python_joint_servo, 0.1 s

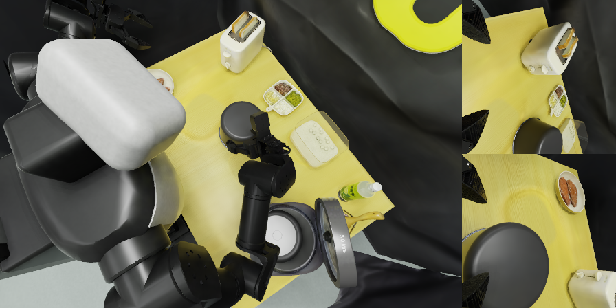R joints -20 -23 40 -119 11 59 68, 346 47 181, -4 70 -72, 99 -8 -13, 92. L joints 22 22 66 -110 -5 29 -95, 262 546 269, 68 -41 -60, -50 -87 2, 92. Camera 153 -200 979, 15 24 -96, 85 -53 0
right.servo_j([-0.348, -0.403, 0.692, -2.081, 0.195, 1.025, 1.194])
right.gripper.move(0.092)
left.servo_j([0.389, 0.387, 1.146, -1.928, -0.086, 0.506, -1.649])
left.gripper.move(0.092)

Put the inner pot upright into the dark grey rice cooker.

right.servo_j([-0.511, -0.423, 0.847, -2.021, 0.255, 1.098, 1.205])
